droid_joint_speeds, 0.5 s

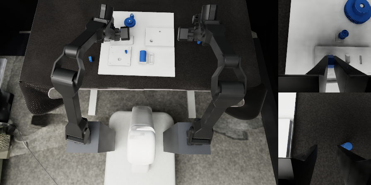R joints -2 110 80 -27 0 0, 483 -269 77, 54 -2 -84, -4 -100 0, 30. L joints -13 121 89 -29 1 -14, 497 130 42, 47 -14 -87, -3 -99 14, 7. Camera -46 -7 838, 29 1 -96, 1 -100 0

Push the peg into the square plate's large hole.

[-0.12, 0.05, 0.07, -0.03, 0.00, 0.00, 0.65, 0.00, 0.00, 0.00, 0.00, 0.00, 0.00, 0.99]
